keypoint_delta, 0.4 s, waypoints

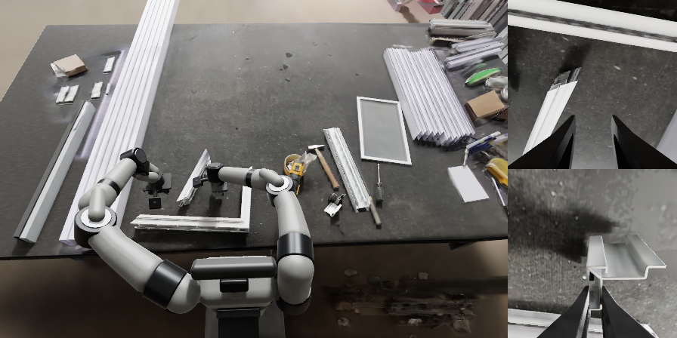R -138 1127 573, -1 100 -1, -12 1 99, 10. L -350 1005 499, -1 100 0, -99 -1 -12, 31. Camera 1194, 1 85 52, 100 -1 0

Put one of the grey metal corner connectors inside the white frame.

R502516501502500511504500492 L500500500495500499504500501
